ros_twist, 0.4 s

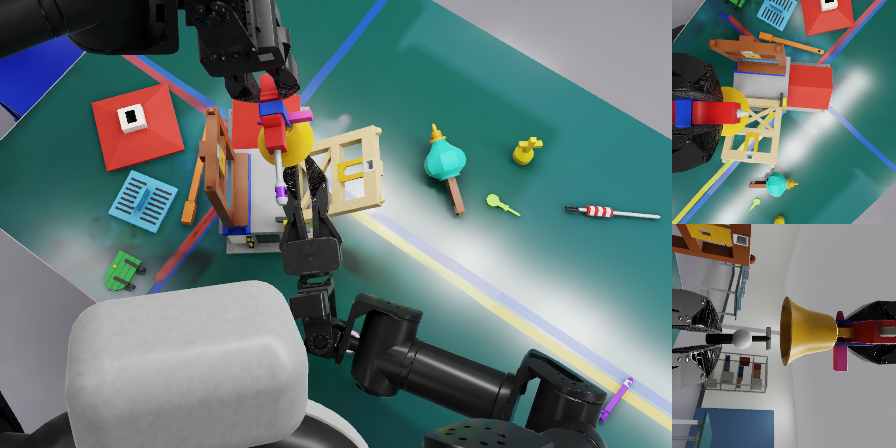R 434 -38 246, 94 18 31, 15 -98 11, 10. L 450 -9 409, 9 -11 -99, 16 -98 13, 22. Camera 78 -111 1114, 29 2 -96, 6 -100 0

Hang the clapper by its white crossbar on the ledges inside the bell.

right_twist: {linear: {x: -0.013, y: 0.010, z: -0.002}, angular: {x: 0.00, y: 0.00, z: 0.02}}
right_gripper: {position: 0.000}
left_twist: {linear: {x: 0.000, y: 0.000, z: 0.000}, angular: {x: 0.00, y: 0.00, z: 0.00}}
left_gripper: {position: 0.000}
